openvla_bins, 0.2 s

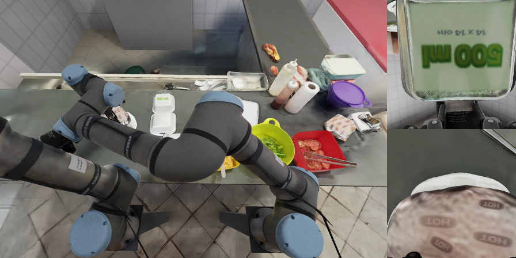R -392 -41 783, 0 46 89, 64 69 -35, 73. L -456 -41 669, 77 -58 26, -63 -69 36, 35. Camera 762, 0 -46 -89

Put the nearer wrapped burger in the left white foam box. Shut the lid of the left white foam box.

128 134 141 128 128 128 211 128 128 128 128 128 128 100
